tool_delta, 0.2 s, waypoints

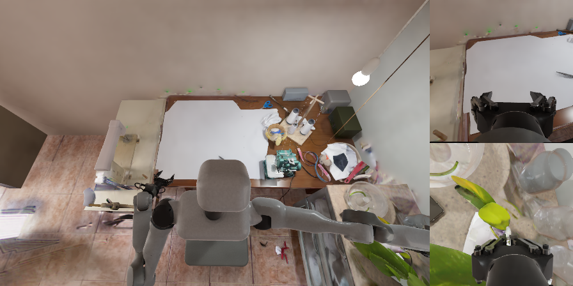R 959 1140 -20, 30 95 -5, 91 -30 -28, 9. L -347 1226 426, 25 57 79, 96 -2 -29, 89. Camera 1427, -2 88 47, 100 2 0

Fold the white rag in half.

R501499501500500500491
